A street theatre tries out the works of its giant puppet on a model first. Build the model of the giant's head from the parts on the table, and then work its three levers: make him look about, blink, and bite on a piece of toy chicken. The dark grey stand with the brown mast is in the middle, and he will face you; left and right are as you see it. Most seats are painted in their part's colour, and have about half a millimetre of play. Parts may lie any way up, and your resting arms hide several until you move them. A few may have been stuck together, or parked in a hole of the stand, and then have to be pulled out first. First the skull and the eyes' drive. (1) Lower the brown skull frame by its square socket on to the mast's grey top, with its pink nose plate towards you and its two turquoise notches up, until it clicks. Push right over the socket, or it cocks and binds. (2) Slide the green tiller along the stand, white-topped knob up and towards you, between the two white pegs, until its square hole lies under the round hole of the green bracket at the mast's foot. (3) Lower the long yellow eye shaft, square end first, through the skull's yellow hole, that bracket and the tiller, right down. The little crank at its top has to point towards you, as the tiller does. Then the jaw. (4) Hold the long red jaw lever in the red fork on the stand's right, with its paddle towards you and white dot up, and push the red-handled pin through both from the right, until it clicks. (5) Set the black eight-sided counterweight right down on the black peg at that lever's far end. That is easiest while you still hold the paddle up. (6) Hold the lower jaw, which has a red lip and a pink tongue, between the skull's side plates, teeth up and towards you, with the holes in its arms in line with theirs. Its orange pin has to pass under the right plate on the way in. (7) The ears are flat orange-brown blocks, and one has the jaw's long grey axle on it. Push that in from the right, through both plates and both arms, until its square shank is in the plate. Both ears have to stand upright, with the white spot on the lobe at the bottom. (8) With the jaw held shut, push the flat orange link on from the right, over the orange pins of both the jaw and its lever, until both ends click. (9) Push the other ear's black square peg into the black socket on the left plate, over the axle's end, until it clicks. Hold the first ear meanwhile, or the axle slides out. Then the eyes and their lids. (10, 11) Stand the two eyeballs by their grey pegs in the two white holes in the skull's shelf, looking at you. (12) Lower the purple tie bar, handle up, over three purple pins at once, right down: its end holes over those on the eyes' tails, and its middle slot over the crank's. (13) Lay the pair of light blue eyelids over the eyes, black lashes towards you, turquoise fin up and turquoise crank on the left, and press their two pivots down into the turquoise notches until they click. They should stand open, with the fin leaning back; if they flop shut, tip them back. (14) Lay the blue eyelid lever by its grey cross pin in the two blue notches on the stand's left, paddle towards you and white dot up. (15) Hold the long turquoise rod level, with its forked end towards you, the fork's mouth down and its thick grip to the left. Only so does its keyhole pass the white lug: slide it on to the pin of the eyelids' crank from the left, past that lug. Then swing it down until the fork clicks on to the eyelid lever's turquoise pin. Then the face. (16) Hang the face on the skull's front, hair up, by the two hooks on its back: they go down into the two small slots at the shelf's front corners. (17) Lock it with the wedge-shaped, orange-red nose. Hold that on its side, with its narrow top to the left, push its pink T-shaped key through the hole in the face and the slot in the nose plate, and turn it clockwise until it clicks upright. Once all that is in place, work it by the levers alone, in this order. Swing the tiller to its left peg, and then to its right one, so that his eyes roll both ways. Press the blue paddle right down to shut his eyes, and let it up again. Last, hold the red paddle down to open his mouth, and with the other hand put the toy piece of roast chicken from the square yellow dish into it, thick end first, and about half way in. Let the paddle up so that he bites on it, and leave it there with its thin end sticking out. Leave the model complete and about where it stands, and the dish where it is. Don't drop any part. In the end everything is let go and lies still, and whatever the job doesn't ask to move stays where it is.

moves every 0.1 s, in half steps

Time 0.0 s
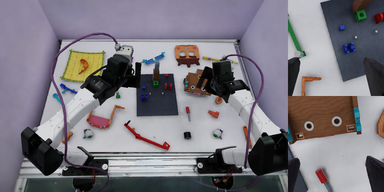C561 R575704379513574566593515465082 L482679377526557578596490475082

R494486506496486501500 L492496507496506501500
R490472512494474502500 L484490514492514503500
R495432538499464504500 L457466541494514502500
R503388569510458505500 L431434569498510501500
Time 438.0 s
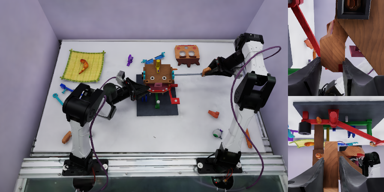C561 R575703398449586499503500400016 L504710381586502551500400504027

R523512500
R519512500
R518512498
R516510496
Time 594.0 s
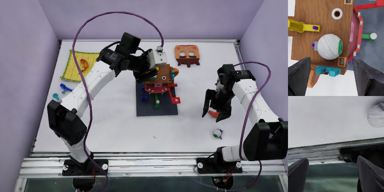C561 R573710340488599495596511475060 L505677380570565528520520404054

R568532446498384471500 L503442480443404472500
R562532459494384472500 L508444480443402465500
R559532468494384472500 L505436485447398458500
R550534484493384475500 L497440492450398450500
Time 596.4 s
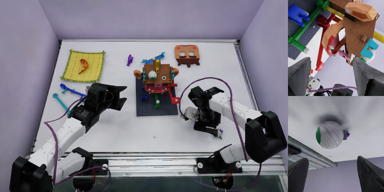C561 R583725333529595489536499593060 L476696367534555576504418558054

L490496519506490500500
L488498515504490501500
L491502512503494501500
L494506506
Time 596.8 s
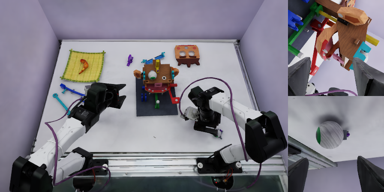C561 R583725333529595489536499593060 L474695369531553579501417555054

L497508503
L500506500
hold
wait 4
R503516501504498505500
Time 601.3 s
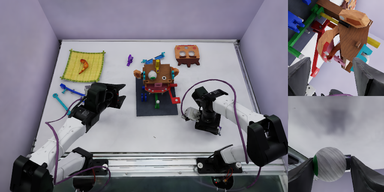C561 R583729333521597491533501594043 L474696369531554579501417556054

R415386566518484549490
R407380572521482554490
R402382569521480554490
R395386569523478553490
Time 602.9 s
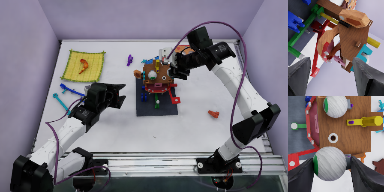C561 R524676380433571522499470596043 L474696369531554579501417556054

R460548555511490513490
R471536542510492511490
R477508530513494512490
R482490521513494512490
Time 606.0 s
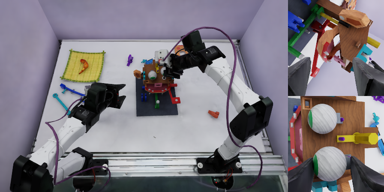C561 R519682386428566522497466594043 L474696369531554579501417556054

R503514501496502501490
R501512504
R501504504
R499502504
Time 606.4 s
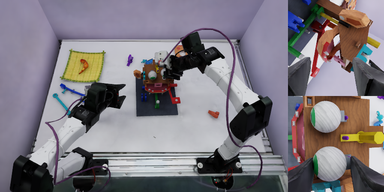C561 R520684385429567521497467594043 L474696369531554579501417556054

R499500504
R499500504
hold
hold
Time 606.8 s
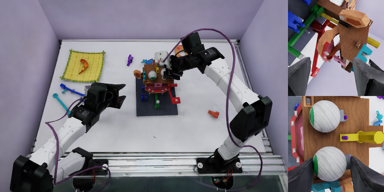C561 R520684386429567521497467594043 L474696369531554579501417556054

hold
hold
hold
hold
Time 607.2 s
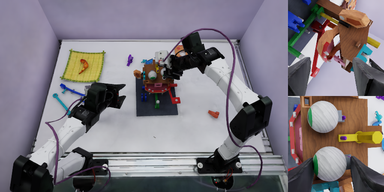C561 R519684386428566522498467594043 L474696369531554579501417556054

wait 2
R500502500
R501504502
R501506502
R501508502
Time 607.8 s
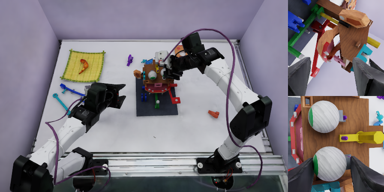C561 R519685386428566521498468595043 L474696369531554579501417556054

R501508502
R501508502
R499506503
R498506501
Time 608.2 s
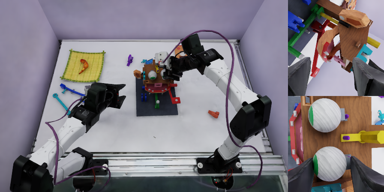C561 R520687386428566521498468595043 L474696369531554579501417556054

R498506501
R500504500
R500504500
R500504500
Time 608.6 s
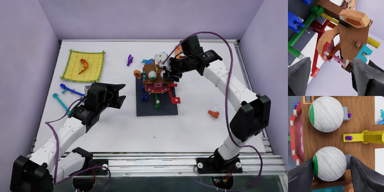C561 R520689386428567521498468595043 L474696369531554579501417556054

R500502500
R499502498
hold
hold
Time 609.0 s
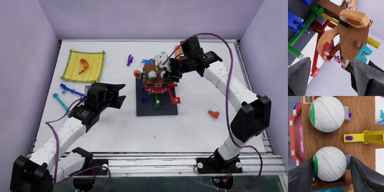C561 R520689386428566522498467594043 L474696369531554579501417556054

hold
hold
R499502498502500499518
R499502498500500500518
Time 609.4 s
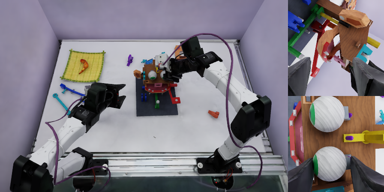C561 R520689386428566522499467594050 L474696369531554579501417556054

R499502498500500500517
hold
hold
hold
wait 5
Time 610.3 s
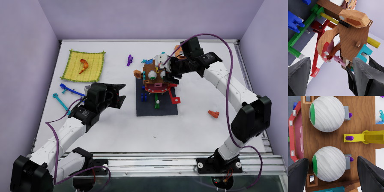C561 R520690386428566522499467594060 L474696369531554579501417556054

R506494494 L505496515510516522473
R510486486496500499500 L509492531521534541473
R513478478495500498500 L510486571531548563480
R518474472492498496500 L514468603542560574500
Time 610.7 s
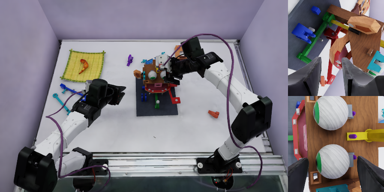C561 R520689385428566521499468595060 L473700372529557576519418554028

R521454469489504498500 L511462632548566581500
R523434470485510501500 L506468642552570585500
R531424474470528506500 L495484651553570589500
R537422478457544509500 L487496653554568591500
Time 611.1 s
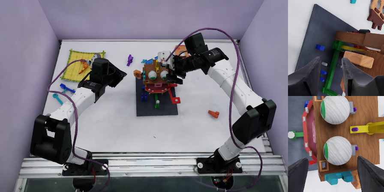C561 R523682381429568520505475597060 L472700396528556578566430527028

R541422490441562513500 L487512658554566591500
R542426498430574517500 L489524659553564589500
R540440500419582518500 L505542649549562584500
R540460498411586519500 L515558643545560579500
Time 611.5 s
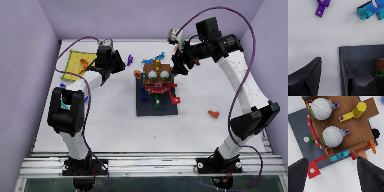C561 R528667382430566527533496594060 L469709416527555579591458498028

R538466495410588522500 L525562623540554571500
R538462493413588523500 L532560607537550563500
R536464493418590525500 L533538580533540545500
R535468498420590526500 L531516563529532534500
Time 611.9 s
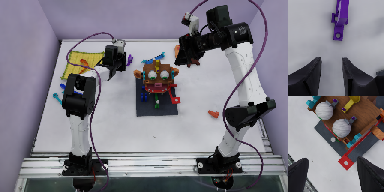C561 R533657383433567532567537564060 L469727432527557578596491473028

R532488501420590526500 L530488542524522519500
R531500510420590525500 L530468532522516509500
R531520514420588525500 L530462523518510502500
R530530519420588525500 L528464520515508499500
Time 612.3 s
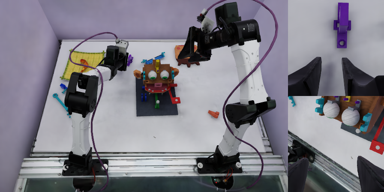C561 R537655382437570534577562516060 L470728435528555579595499467028

R532546518419590523500 L527468516512506498500
R533554514419590523500 L529470515512506498500
R534548511426590520500 L526476512509506497500
R536540512433592520500 L517484507508504497500
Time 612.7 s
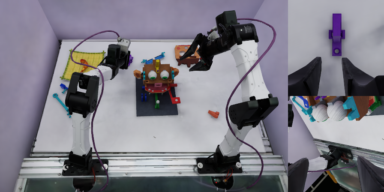C561 R541664383442577526565563457060 L473725437530551581594500465028

R539540514437592519500 L506494504
R540550516437594519500
R543560514436594517500 L499504498
R545566514435594515500 L499506496
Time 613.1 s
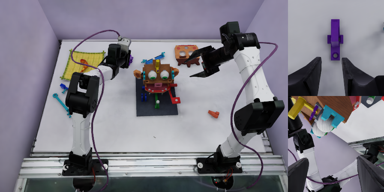C561 R546673382446581523532545417060 L473724437530549582594501465028

R547570507439592513500 L499506496
R551576499440588511500 L497506497
R549576493446582509500 L497506497
R548570491449574506500 L497506497
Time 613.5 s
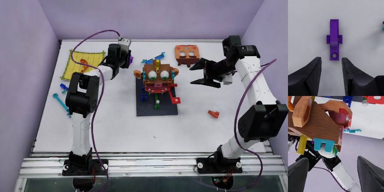C561 R552684379449584518493516402060 L474724437531549581593500464028

R538556495461558503500 L497506497
R532544495470546500500 L497506497
R523528500482528498500 L497506497
R518516502490518495500 L499506496
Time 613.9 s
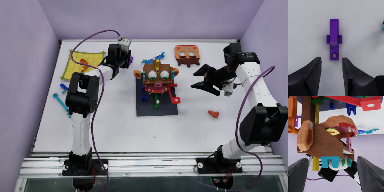C561 R554690378450585516472502404060 L474724437531549581593500464028

R516510503496510495500 L499506496
R513510502496506495500 L499506496
R515510499498504494500 L499506496
R513510500497504492500 L499506496
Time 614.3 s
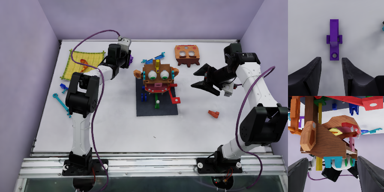C561 R555690378451585517470502405060 L474724437531549581593500464028

R512510498498502494500 L499506496
R508508497 L499506496
R504504499 L499506496
R501502497 L499506496
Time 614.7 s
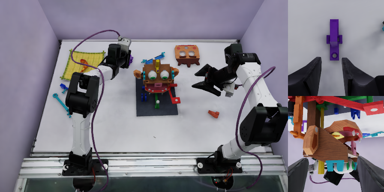C561 R556691378453587517469502405060 L474724437531549581593500464028

L499506496
L499504496
hold
hold
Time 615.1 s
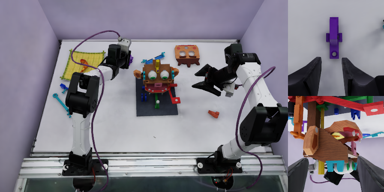C561 R556691378453587517469502405060 L474725437531550581593500464028

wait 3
L504508511
L510514522497500499500
L514520533
L516512543
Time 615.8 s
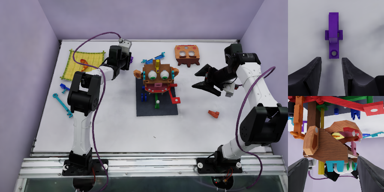C561 R556691378453587517469502405060 L474730438530553579593500464028

L514492540
L513480536506500498500
L514476533506500498500
L514480533506500498500
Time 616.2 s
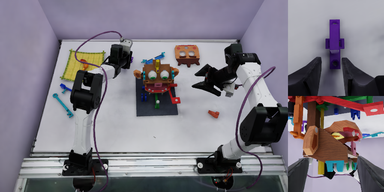C561 R556691378453587517469502405060 L475731441530553579593500464028

L512484528
L511488526
L514486527
L515484531506500498500
